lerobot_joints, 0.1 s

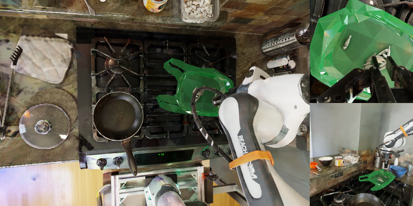R joints -27 -5 6 -131 0 125 -40, 461 -178 163, -3 0 -100, -30 95 1, 20. Camera 452 209 770, -1 -21 -98, 0 -98 21
{"j1.pos": -26.7, "j2.pos": -4.7, "j3.pos": 5.7, "j4.pos": -131.3, "j5.pos": 0.4, "j6.pos": 125.3, "j7.pos": -39.8, "grip.pos": 22}

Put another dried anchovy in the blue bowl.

{"j1.pos": -25.6, "j2.pos": -5.3, "j3.pos": 6.8, "j4.pos": -134.0, "j5.pos": 1.3, "j6.pos": 129.1, "j7.pos": -37.5, "grip.pos": 23}
